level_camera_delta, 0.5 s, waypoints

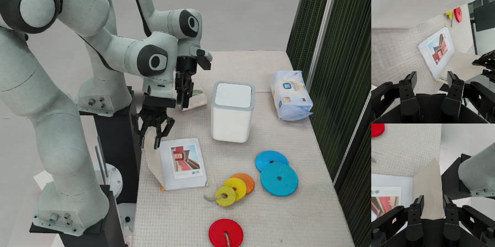R -119 873 817, -16 84 -51, -96 -26 -12, 35. L -18 901 1038, -10 61 -78, -31 -77 -56, 55. Camera 1002, -1 70 72, 100 1 0

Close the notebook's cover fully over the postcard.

R557498510495490505513 L503493573506533483501
